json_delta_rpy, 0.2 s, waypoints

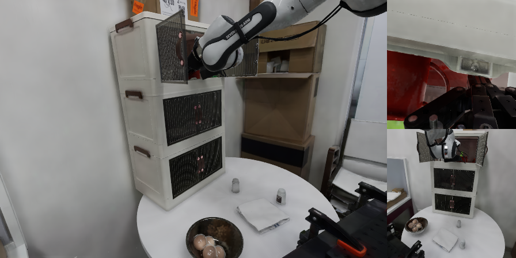R 872 105 579, 76 27 -59, -43 89 -14, 0. Camera 22 472 612, 86 -43 -29, -46 -88 -5

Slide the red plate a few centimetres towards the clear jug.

{"arm": {"position": {"x": -3.3, "y": 16.7, "z": -9.0}, "rotation": {"roll": 0.3, "pitch": 0.2, "yaw": 1.5}}}
